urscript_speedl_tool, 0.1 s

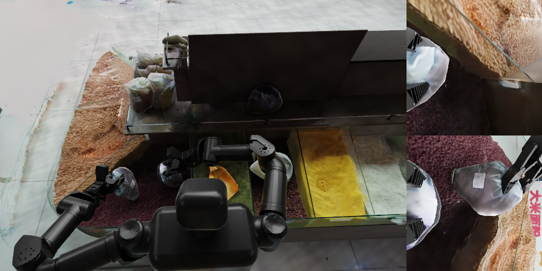R -215 1199 589, -78 63 -2, -3 0 100, 33. L -442 1199 560, 17 65 74, 97 1 -23, 32. Camera 1363, 0 83 56, 100 0 0

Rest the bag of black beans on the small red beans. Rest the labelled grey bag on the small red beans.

speedl(in_tool([-0.001, 0.002, -0.005, 0.00, 0.00, 0.00]), a=5) # right
rq_move(255) # right
speedl(in_tool([0.000, 0.000, 0.000, 0.00, 0.00, 0.00]), a=5) # left
rq_move(255) # left
